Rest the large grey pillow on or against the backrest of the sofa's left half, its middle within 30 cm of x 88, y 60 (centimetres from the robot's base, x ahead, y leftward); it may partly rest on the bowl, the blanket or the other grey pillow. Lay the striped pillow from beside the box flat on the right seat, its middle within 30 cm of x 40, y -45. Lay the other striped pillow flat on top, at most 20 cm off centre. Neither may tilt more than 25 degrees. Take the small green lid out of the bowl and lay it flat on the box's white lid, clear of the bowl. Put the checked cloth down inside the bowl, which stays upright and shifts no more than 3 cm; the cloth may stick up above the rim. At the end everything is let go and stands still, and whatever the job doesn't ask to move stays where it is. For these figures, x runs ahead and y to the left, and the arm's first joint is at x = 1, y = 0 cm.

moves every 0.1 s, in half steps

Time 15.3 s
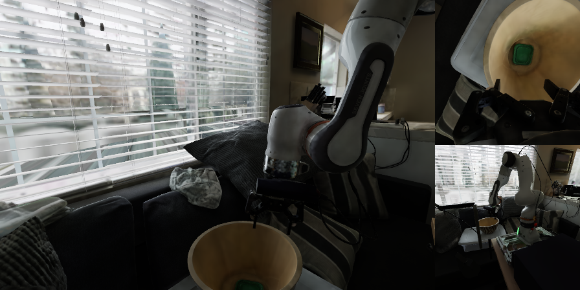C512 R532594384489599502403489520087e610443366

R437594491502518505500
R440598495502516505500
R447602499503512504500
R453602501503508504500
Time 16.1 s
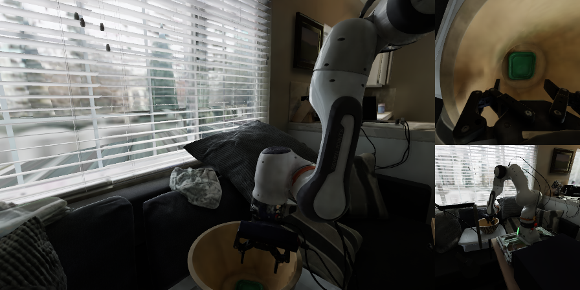C512 R524619380488599503405488528087e591462366

R472548506
R475544506
R477538506
R478532505
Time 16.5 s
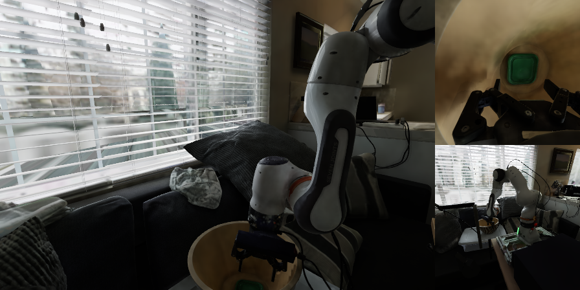C512 R522625380488599503405488528087e588467366

R479526505
R479524505
R481522506
R482522505
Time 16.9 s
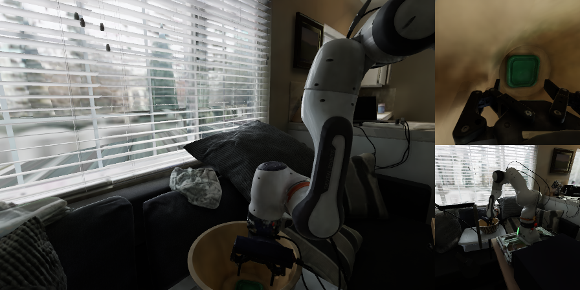C512 R521629380488599503405488528087e586470367

R482516505
R484512505
R484506505
R486504506
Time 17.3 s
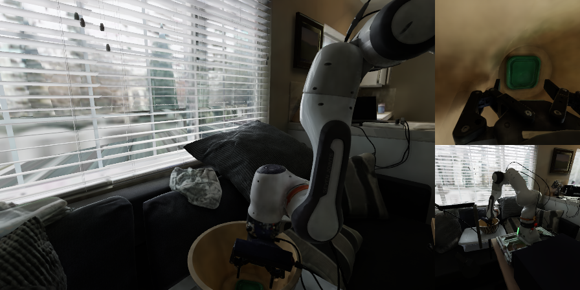C512 R521630380488599503405488528087e585472367

R487502505
R488502505
R489502504
R493502501
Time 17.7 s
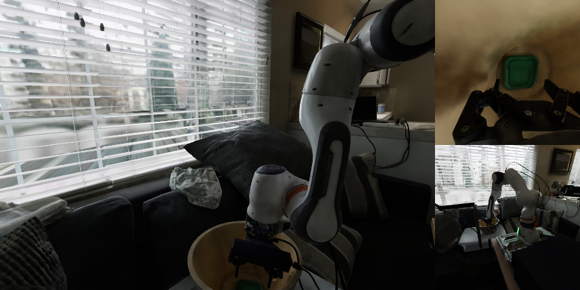C512 R520630381487599504405487529087e585472366

R497502501
hold
hold
hold
hold
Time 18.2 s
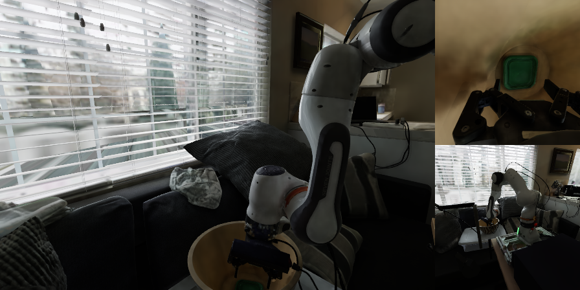C512 R519631381487599504405486529087e584473366

hold
hold
R499514497
R496526496
R494534495499498502500
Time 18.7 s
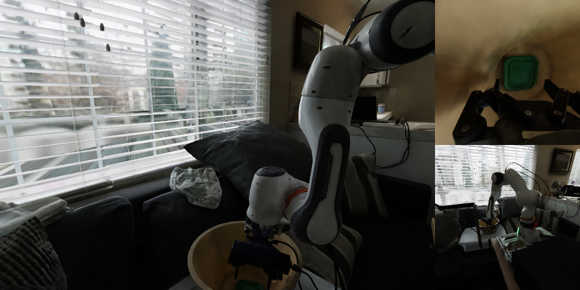C512 R519632381487599504405486529087e584474366

R494530495
R493530496
R494526499
R494522499
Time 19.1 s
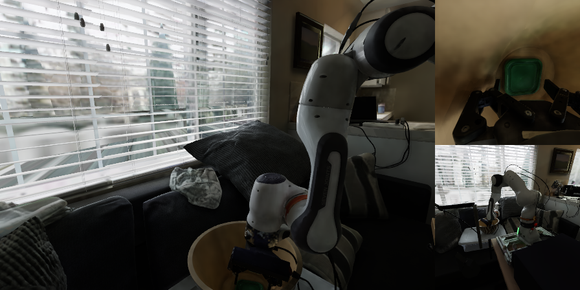C512 R519636380487599504405486529087e582478366

R493522501
R493522501
R493522501
R493518501
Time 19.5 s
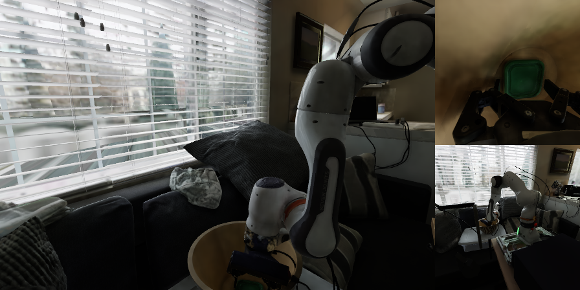C512 R518639380486599504405486528087e581480366

R496514500
R498510499
R500506500
R502504501
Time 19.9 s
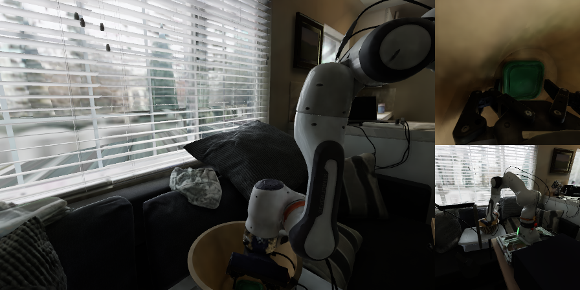C512 R518640380486599504405486528087e581481366

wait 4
R497502501500500496500
R492502503498500495500
R487502505497500492500
R482502505496500489500
R481502502495500488500
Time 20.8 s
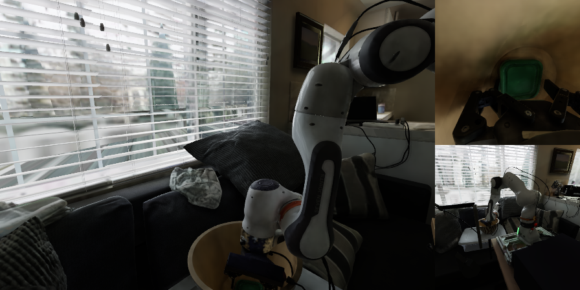C512 R516640381489599505405488528087e581482366

R482502500495500488500
R485502499493500488500
R487502500493500488500
R487500498493500488500
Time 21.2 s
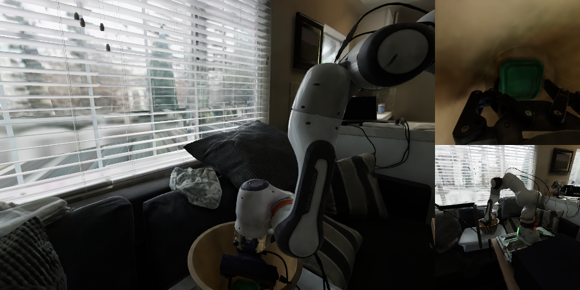C512 R515641382493600504404493529087e580483367

R487500498492498489500
R490500497492498489500
R493500496490498488500
R496498496492500489500
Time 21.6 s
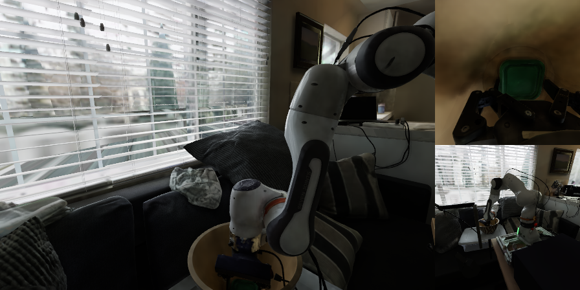C512 R514641382498600503404497528087e580485368

R496498494492500489500
R496498494491500491500
R497498492491500491500
R497496492491498491460
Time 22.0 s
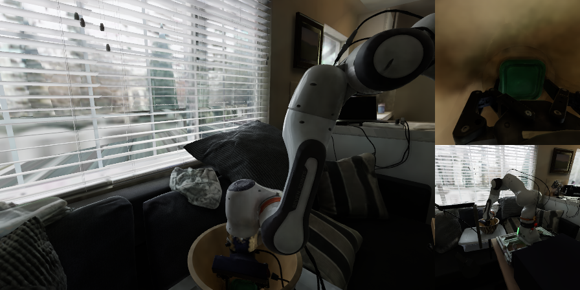C512 R514642383501600503404500529086e580485368

R497496492492498494460
R496496494493498496460
R503500490491500496460e505502513
R503498490491500496460
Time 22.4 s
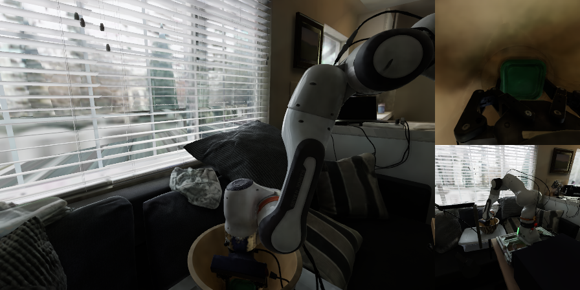C512 R513642383502600502404501529082e580486368

R502496492491498496460
R502496492493498496490
R502496492493498496490
R502498492493500496490
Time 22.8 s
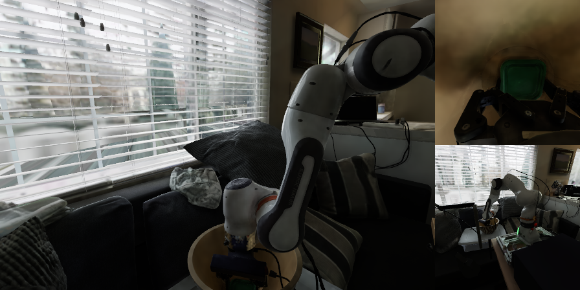C512 R513641382503600500404502528082e580486369

R501498494
R500498496
hold
hold
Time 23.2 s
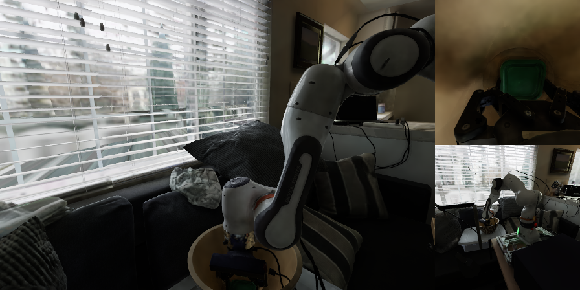C512 R513641382504600498404504528082e581486370

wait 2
R499454497502490501490
R496406494502482501490
R497360492502476501490
R504324491502472501490
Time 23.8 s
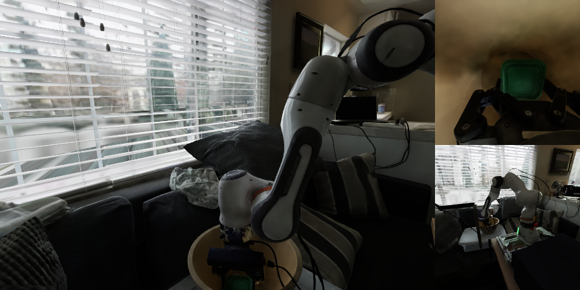C512 R510633380502600498402503521082e583480369

R518356495503478499490
R527360491503476499490
R529368486503472499490
R519374469504466500490
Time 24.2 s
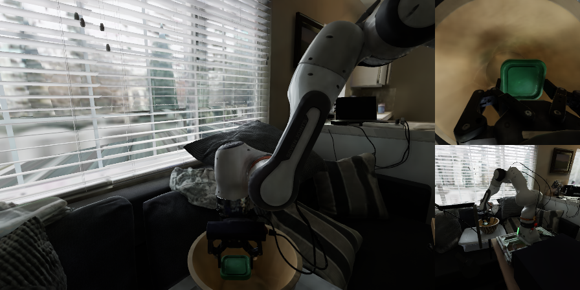C512 R508614378502600497400502509082e589467368

R510374461504462500490
R504392446506458501490
R499412439506458501490
R505438453506466501490
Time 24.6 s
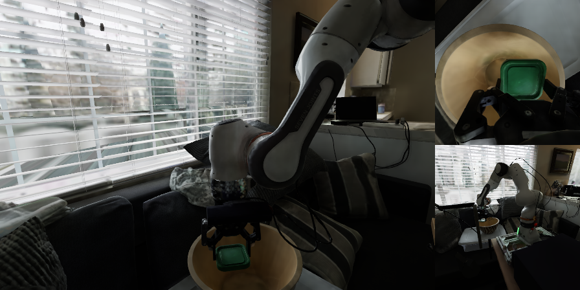C512 R505601370502600497400501492082e593459366

R500458451507466499490
R493470445509464500490
R489476446508466502490
R477478438508464502490
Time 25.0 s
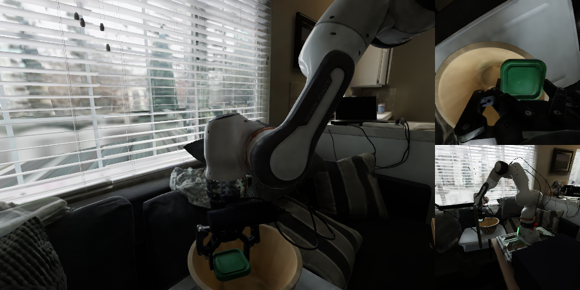C512 R502597358502600497404501473082e593458362

R472480435508464502490
R467484437508464502490
R460494431507462504490
R457502430507460504490
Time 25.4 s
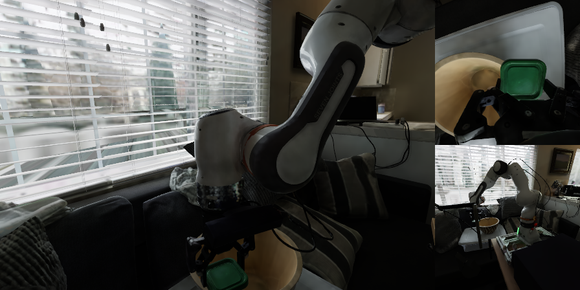C512 R498594346501600497410500456082e591459359

R459508438505464503490
R458524441505466503490
R457538443505466503490e462548468
R465536463507474504490e469540472
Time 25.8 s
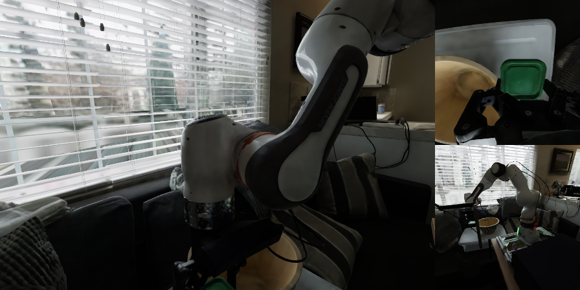C512 R494597334501600496419499442082e587463355

R470554474508478502490
R472568484508482502490
R476564495509486504490
R478576505509490504490
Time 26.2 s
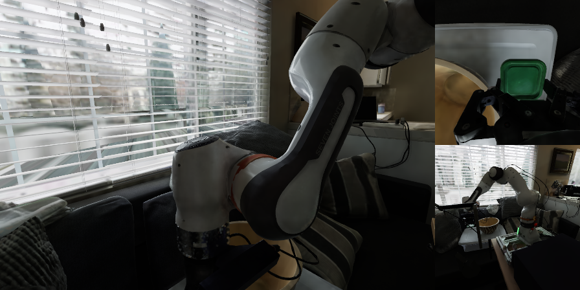C512 R492605329503600497423500436082e583470353

R479584510508494506490
R479592512507494508490
R477572511507496508490
R477574511506496510490
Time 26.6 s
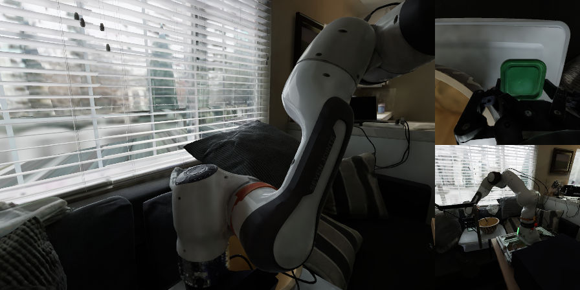C512 R493616330504600497424501435082e579477353

R477578511506496510490
R479582512506496510490
R479572510506496510490
R478566509506496510490
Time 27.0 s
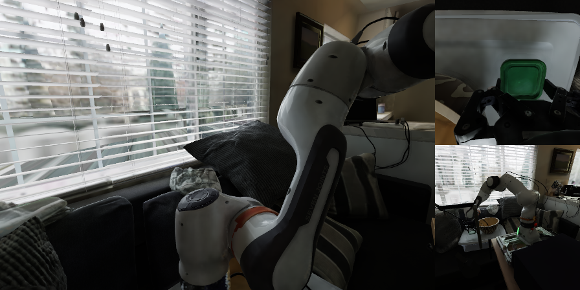C512 R493629330504600497424501435082e576486352

R478556509506496510490
R476548508507496508490
R478540509507496508490
R478534509506496510490
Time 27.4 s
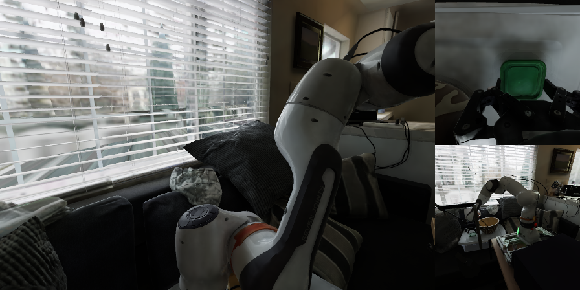C512 R493636330504600497424501435082e575492352

R478524509506496510490
R479520510506496510490
R480518508507496508490
R480518508509494509490
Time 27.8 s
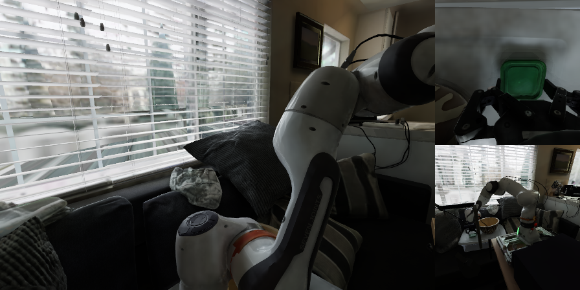C512 R492639331504600497424501435082e574495352

R481520506509494509490
R483518507507494508490
R483512507506496510490
R482508509506496510490
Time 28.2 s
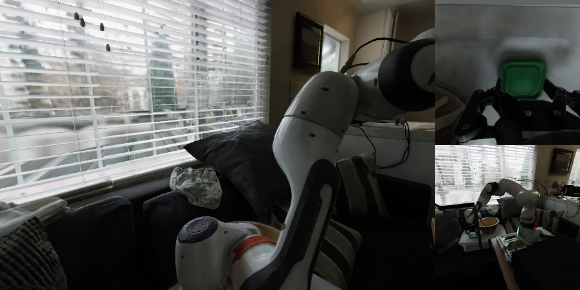C512 R492641330504600497424501435082e574497351

R482502509506496510490
R482500509506496510490
R483500507506496510490
R483500507507496508490
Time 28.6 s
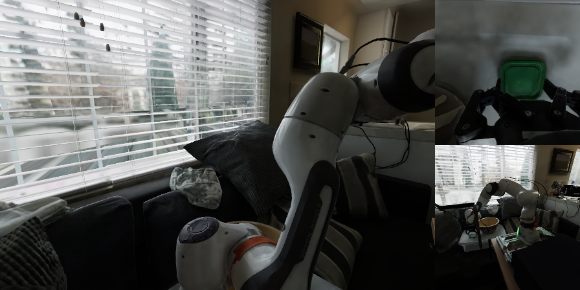C512 R491642331502600498425500434082e574498351

R488500505505498507490
R492500503504500504490
R497500501
hold
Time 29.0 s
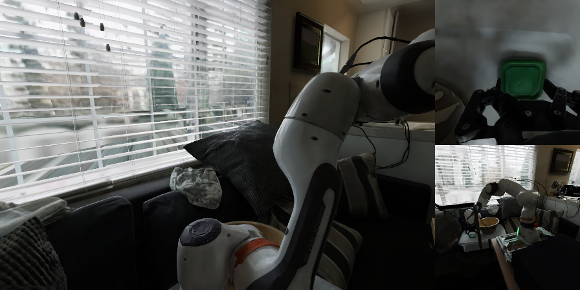C512 R490642331500600500426500433082e574498350

R502500501500502500514
hold
hold
hold
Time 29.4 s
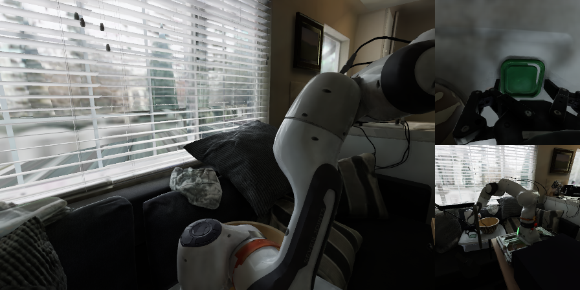C512 R490642331500600500426500433087e574498350

hold
hold
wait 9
R501450498
R501402498
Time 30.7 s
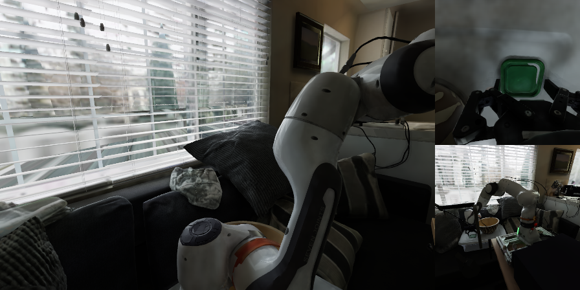C512 R489640331499600499425499434087e574496351

R502356501
R511326505
R523362507503500495500
R533362510504500493500
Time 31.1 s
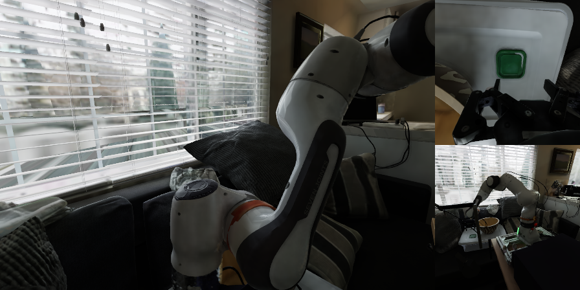C512 R486621331496600499426496433087e578483352

R536362509504500491500
R534354517504502491500
R532346525504504493500
R535350542504508496500
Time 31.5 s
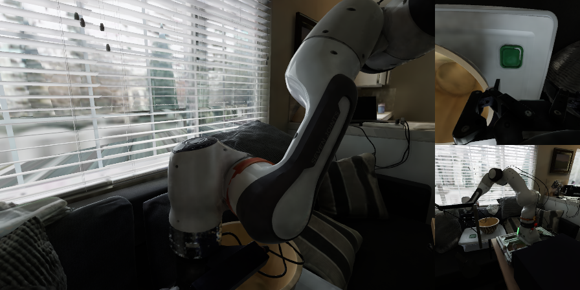C512 R486604333496600501426498433087e582471353

R537360556506510496500
R539376575508512497500
R538388586510514498500
R536410589510516498500
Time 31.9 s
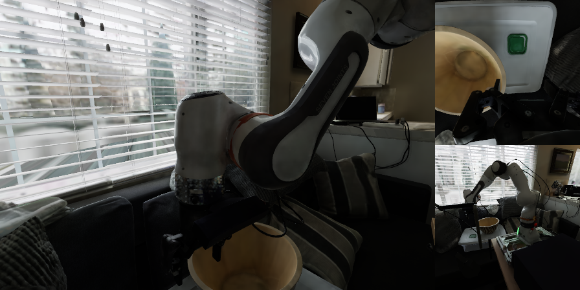C512 R486586343494600505423499437087e590459355

R535426588510516498500
R533438587509516500500
R531448587511518501500
R528452587511518501500
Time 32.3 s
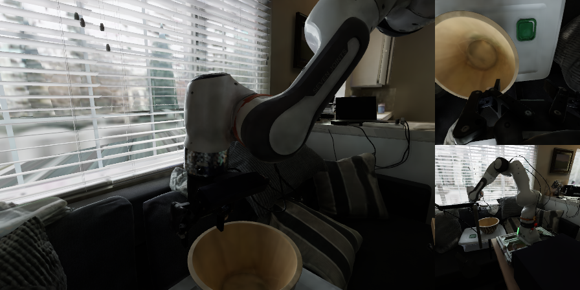C512 R488577359492599511418500443087e596453357

R525452590512518504500
R520460568510514503500
R518460571512512504500
R517460575512514504500
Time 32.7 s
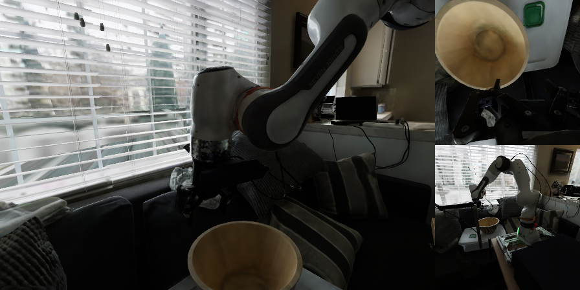C512 R490573371491598517414501448087e598450358

R514458585513514506500
R513462569511512505500
R514460571511512505500
R513460573510512507500
